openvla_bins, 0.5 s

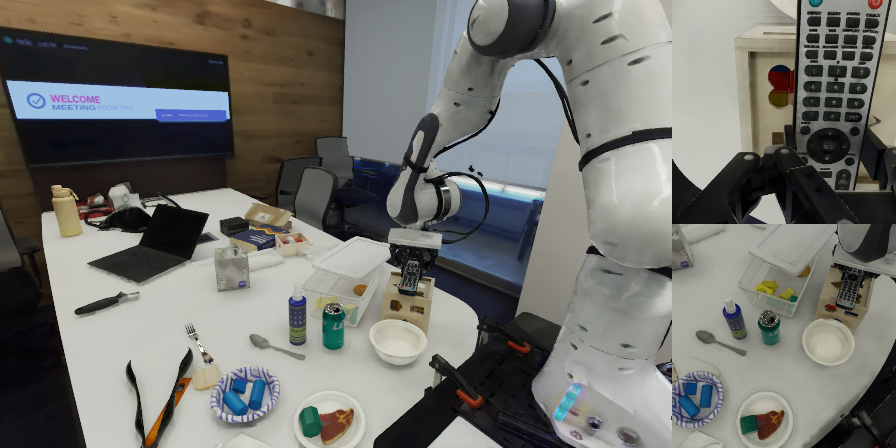R 227 154 981, 3 92 39, -94 -11 32, 49. Camera 637, 2 -94 -33

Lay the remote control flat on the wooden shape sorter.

128 132 129 128 129 127 186
